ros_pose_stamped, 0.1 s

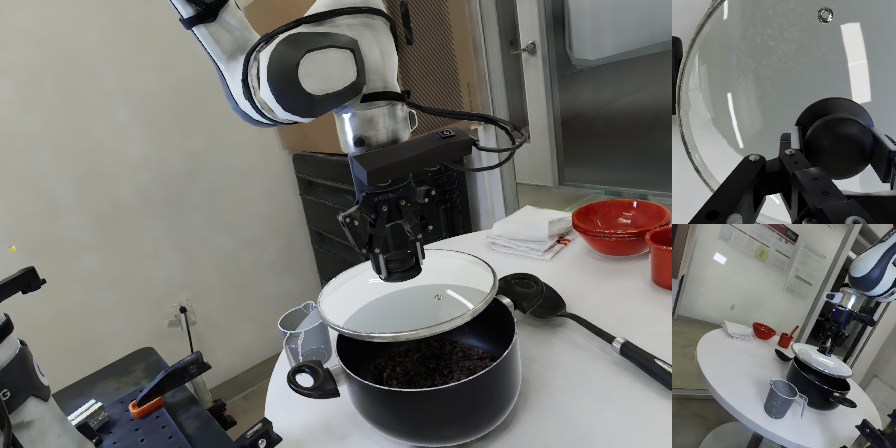R 473 -57 194, -2 -2 -100, -94 33 2, 46. Camera 93 -501 469, 52 79 -32, 76 -60 -23
pose: {position: {x: 0.4729, y: -0.0569, z: 0.1938}, orientation: {x: 0.580, y: -0.815, z: 0.000, w: 0.015}}
gripper: {position: 0.0463}

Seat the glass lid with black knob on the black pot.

pose: {position: {x: 0.4689, y: -0.0761, z: 0.1944}, orientation: {x: 0.586, y: -0.810, z: 0.000, w: -0.002}}
gripper: {position: 0.0065}
